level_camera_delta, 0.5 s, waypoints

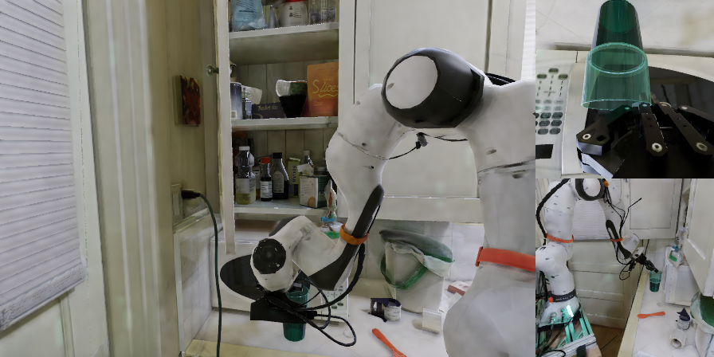R 38 424 823, 11 61 78, -99 0 14, 8. Camera 562, 0 10 99, 100 1 0

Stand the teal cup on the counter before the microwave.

R500501497501498501493
